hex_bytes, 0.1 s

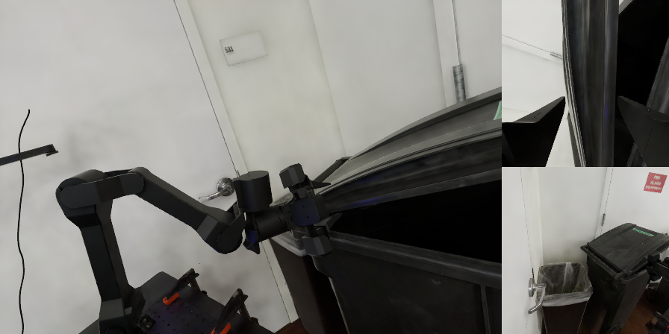R 101 249 500, 89 16 42, 2 92 -39, 62. Camera 428, -8 24 97, 95 32 0

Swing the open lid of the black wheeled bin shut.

7FD84480C7E17F284B49B
